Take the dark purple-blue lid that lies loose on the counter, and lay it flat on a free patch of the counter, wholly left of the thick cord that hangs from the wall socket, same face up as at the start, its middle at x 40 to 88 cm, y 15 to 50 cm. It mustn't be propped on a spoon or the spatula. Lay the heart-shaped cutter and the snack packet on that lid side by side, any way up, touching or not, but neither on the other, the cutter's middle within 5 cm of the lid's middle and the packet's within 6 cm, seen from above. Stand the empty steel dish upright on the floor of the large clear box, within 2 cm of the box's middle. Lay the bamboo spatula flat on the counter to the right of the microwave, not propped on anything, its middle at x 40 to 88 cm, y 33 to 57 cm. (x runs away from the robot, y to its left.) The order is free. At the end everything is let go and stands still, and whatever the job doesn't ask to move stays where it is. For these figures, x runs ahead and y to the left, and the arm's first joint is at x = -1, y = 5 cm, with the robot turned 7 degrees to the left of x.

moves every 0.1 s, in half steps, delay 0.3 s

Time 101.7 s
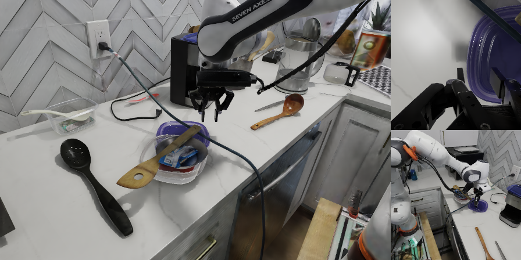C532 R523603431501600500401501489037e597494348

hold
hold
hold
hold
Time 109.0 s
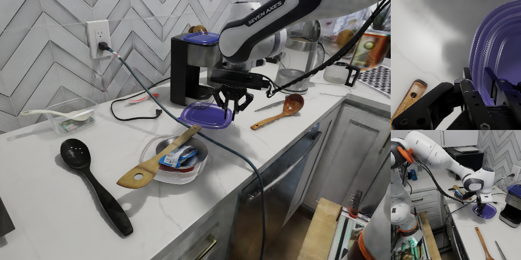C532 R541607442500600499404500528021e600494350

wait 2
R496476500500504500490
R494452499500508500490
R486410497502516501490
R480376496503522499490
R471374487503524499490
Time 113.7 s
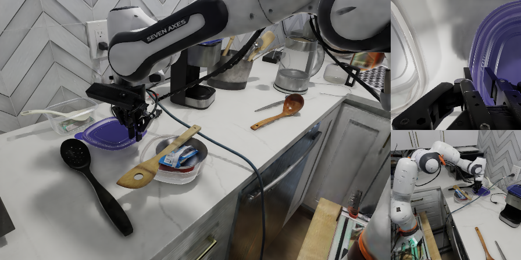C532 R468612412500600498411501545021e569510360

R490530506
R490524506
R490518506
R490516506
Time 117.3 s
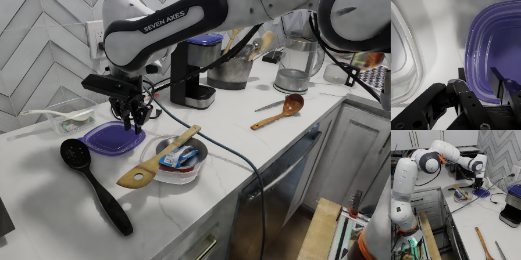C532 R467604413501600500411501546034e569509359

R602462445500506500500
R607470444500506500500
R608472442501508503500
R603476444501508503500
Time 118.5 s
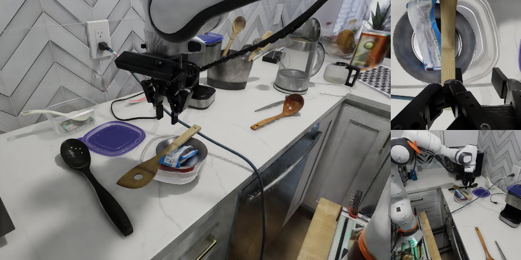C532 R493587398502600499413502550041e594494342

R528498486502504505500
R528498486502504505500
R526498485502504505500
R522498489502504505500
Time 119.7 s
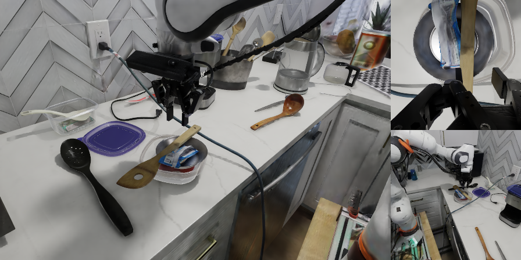C532 R500585395502600499414502552041e600492338

hold
hold
hold
R496500500
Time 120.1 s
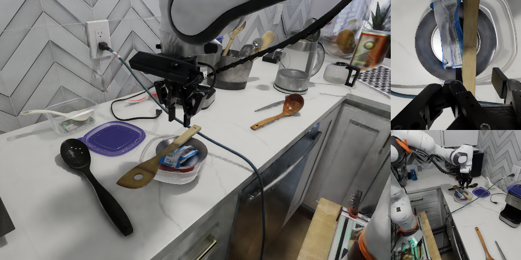C532 R501586394500600500415500552041e602492337

R496500500
R496500500
R496500503
R496500503
R496500503
R496500503
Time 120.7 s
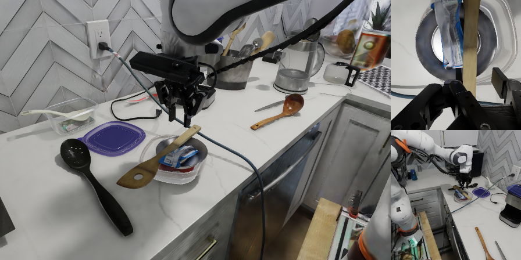C532 R501586394500600500415500552041e602492337

R496500503
R496500503
R496500503
R496500503
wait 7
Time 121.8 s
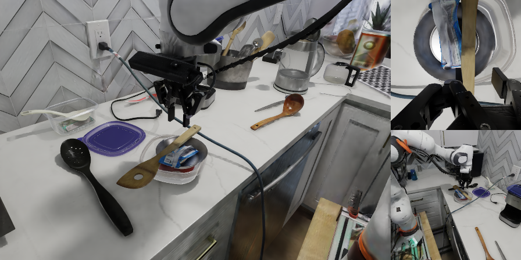C532 R500586395500600500415500552041e602492337

R504516497
R504532497
R504550497500498500500
R505558496
R505548496
R506542497
R506534497
R506530497
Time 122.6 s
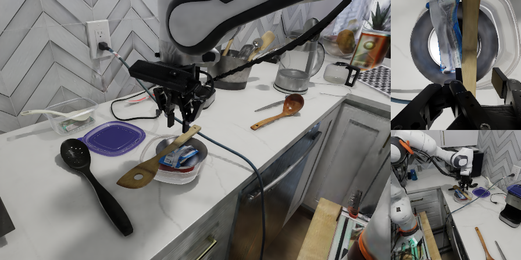C532 R500591395501600499415501552041e600492338

R506528497501496503500
R506526497
R506526497
R506526497
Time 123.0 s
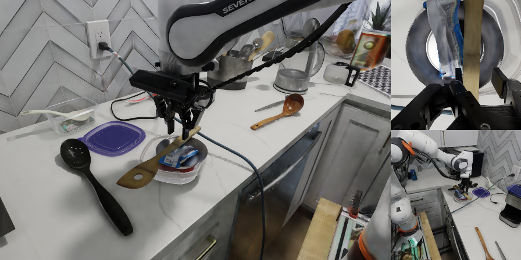C532 R500596395501600499415501552041e599493339

R506522497
R506516497
R506512497
R505508496
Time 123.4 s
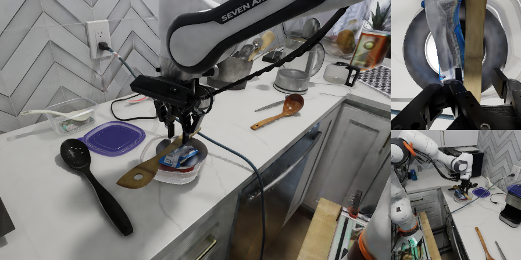C532 R500599394501600499415501552041e598493339

R504506497
R504506497
R504506497
R506506497
R506502497
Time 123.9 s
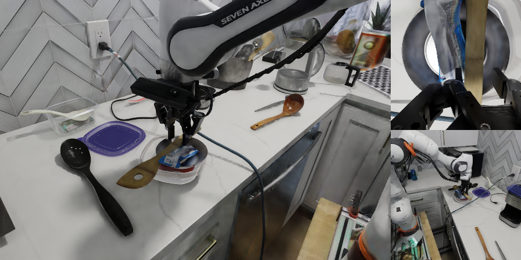C532 R500600394501600499415501552041e598493340

R505500496
R504496497
R504494497
R504494497
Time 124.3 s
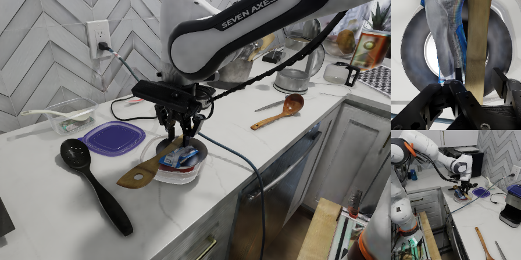C532 R501601394500600499414500551041e598493339

R501496498
hold
hold
R500502500500500500460
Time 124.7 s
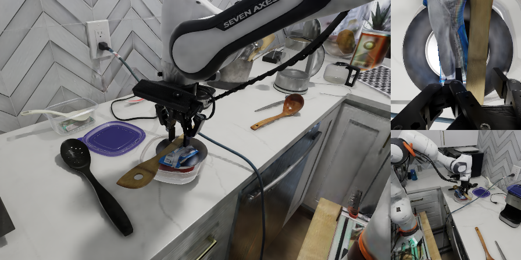C532 R501601394500600500414500551041e599493339

R500502500500500500460
R500502500500500500461
R499500502500500500470
R497500501500500500477
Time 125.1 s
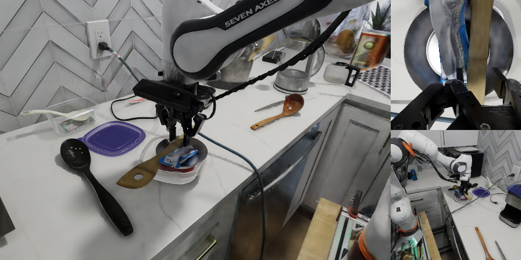C532 R501601394500600500414500551034e599493339

R497500501500500500477
R493482505500500500477
R486464509
R486428509
R490396506
R495412504
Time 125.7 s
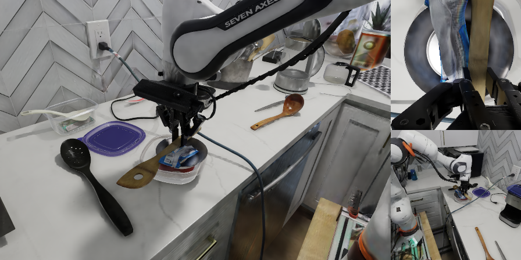C532 R501600394499600500414499551023e599493339

R499440502
R502472501
R504492502
R504498502497500494490
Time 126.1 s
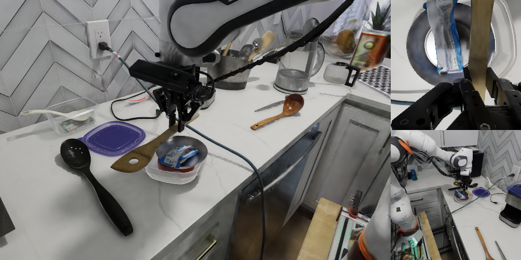C532 R499589395498600501414498551023e601492337

R500496504
R497498505
R494500506
R497502505
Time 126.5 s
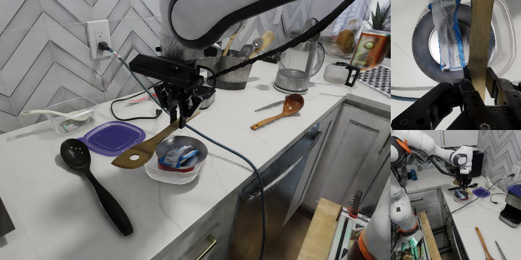C532 R500587394499600500414499551023e602492337

R498502504
hold
hold
hold
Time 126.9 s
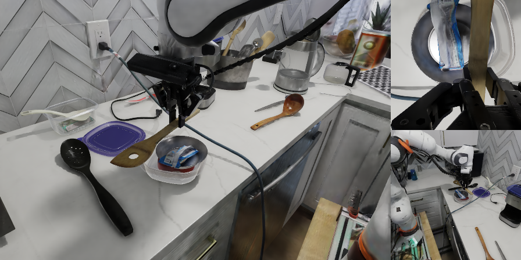C532 R499587395500600499414501551023e601492338

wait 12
R487498486502486501490
R471500473502470501490
R450502457500460500490
R433504446500456500490
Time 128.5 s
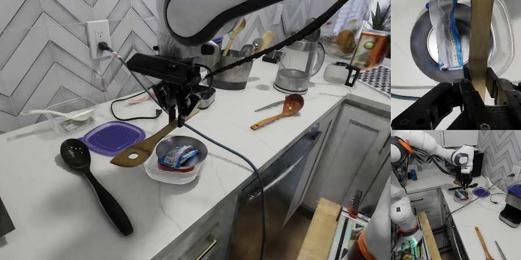C532 R499587395500600499413501550023e600492338

R421510444500458500490
R415516443500462500490
R413518447500466500490
R411520450498468499490
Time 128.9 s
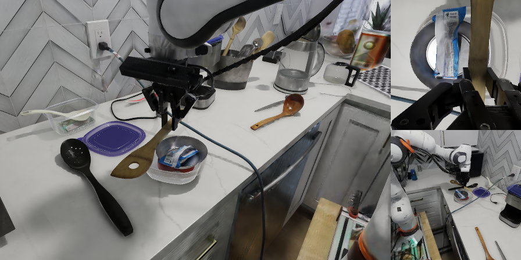C532 R494586388500600500406500533023e599493338

R409520449498470499490
R410520452498472499490
R409520449498472499490
R408520447498470499490
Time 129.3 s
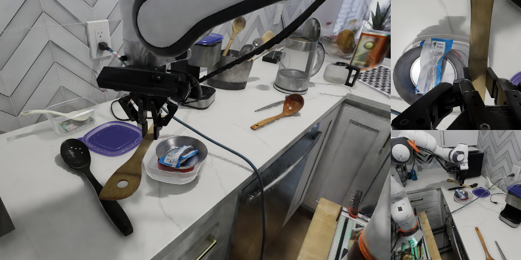C532 R483587379500600500401500515023e593494339

R411518446498468499490
R412518444498466499490
R410520443498464499490
R413520447498464499490
